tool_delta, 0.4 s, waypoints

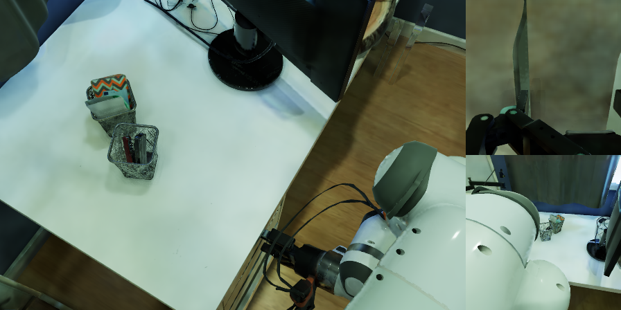R 60 1158 348, -83 28 49, -24 -96 14, 88. Camera 1051, 0 90 44, 100 0 0

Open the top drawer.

R501488518502501500500
